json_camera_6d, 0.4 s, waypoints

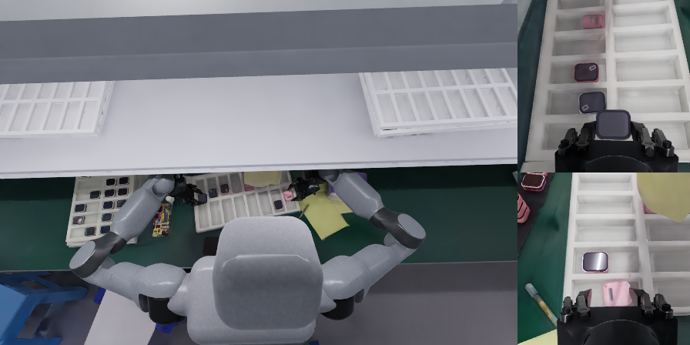R 155 108 1342, -42 44 79, -22 -90 38, 58. L -271 125 1330, 41 28 87, 17 91 -38, 50. Camera 1343, -2 -39 -92
{"right": {"position": [0.155, 0.108, 1.342], "rotation": [-0.879, 0.010, -0.476, -0.215, -0.900, 0.379], "gripper": 0.058}, "left": {"position": [-0.271, 0.125, 1.330], "rotation": [0.895, -0.306, -0.326, 0.172, 0.909, -0.381], "gripper": 0.050}}

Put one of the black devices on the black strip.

{"right": {"position": [0.165, 0.098, 1.349], "rotation": [-0.875, -0.004, -0.484, -0.209, -0.899, 0.386], "gripper": 0.058}, "left": {"position": [-0.239, 0.186, 1.305], "rotation": [0.901, -0.264, -0.345, 0.119, 0.914, -0.389], "gripper": 0.038}}
